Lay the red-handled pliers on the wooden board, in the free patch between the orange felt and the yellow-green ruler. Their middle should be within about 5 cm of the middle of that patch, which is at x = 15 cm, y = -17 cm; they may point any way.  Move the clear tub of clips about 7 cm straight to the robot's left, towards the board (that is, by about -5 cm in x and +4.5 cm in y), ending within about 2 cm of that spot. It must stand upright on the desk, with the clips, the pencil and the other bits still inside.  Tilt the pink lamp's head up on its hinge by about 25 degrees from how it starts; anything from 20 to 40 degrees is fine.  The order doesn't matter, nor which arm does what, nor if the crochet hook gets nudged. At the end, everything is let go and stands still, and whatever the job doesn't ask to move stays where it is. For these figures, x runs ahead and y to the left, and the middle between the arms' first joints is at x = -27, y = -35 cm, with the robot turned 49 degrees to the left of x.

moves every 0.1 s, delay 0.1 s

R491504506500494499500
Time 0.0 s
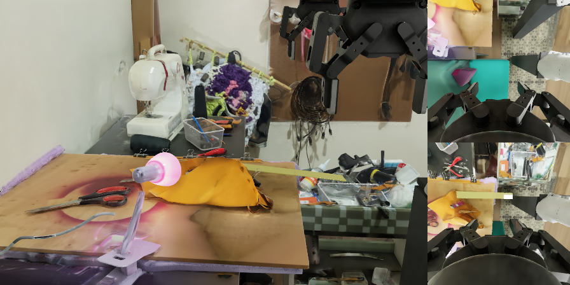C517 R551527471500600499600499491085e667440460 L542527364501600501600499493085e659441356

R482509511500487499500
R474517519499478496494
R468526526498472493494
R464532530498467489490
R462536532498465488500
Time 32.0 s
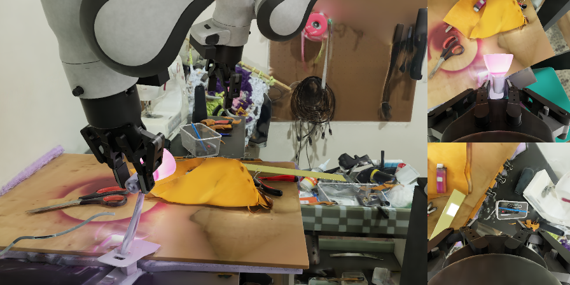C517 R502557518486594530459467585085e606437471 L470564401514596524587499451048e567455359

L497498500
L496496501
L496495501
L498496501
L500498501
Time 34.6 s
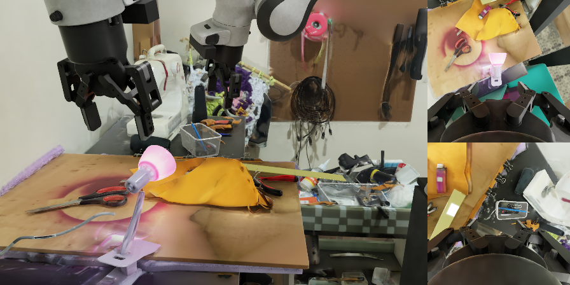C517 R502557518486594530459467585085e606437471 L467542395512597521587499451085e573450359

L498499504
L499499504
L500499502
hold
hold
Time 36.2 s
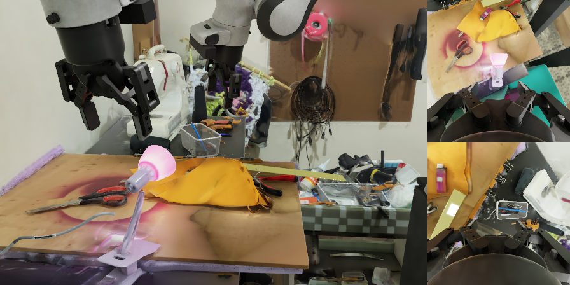C517 R502557518486594530459467585085e606437471 L466542396513597523587500451085e572451358

done
